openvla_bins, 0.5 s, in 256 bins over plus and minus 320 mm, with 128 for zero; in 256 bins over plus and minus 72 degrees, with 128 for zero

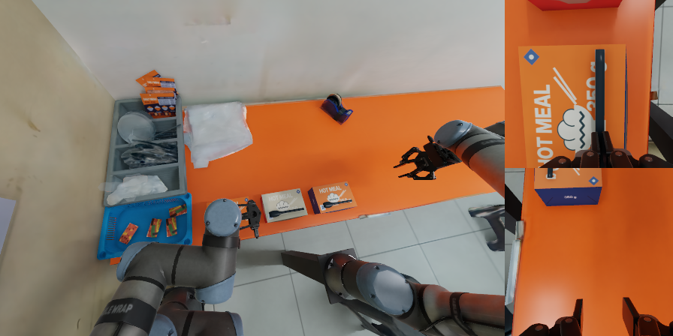R 619 14 742, -42 40 81, -17 -92 36, 41. L -89 197 652, -9 32 94, 17 94 -30, 7. Camera 777, 9 -38 -92

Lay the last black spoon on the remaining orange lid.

128 128 128 128 128 128 118 128 129 131 128 128 128 7
